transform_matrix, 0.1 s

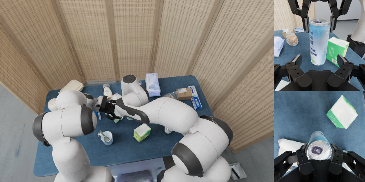R 420 24 233, 0 0 -100, -99 16 0, 53. L 430 88 177, -15 -92 -36, -99 16 0, 85. Camera -92 18 1185, 57 -4 -82, -5 -100 1
right matrix: -0.160 -0.987 0.001 0.420 -0.987 0.160 0.000 0.024 0.000 -0.001 -1.000 0.233; gripper: 0.053
left matrix: -0.056 -0.987 -0.153 0.430 -0.356 0.163 -0.920 0.088 0.933 0.003 -0.361 0.177; gripper: 0.085

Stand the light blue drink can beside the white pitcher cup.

right gripper: 0.013
left matrix: -0.059 -0.987 -0.148 0.424 -0.367 0.159 -0.916 0.039 0.928 0.000 -0.372 0.173
